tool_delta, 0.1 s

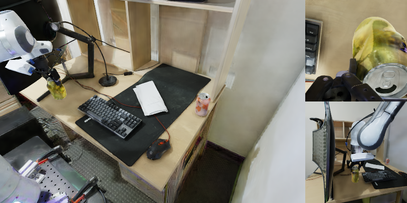R -516 467 730, 8 98 18, -90 0 43, 64. Camera 632, -1 64 77, 100 1 0

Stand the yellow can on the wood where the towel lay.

R485522555500502500499
